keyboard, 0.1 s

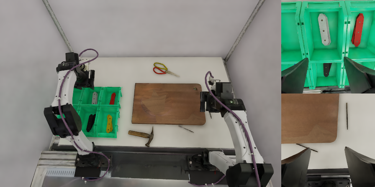R 331 799 393, 3 83 55, 100 0 -4, 70. L -337 795 535, 3 92 40, 100 -1 -4, 70. Camera 975, -3 85 52, 100 3 0

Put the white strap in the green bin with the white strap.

-
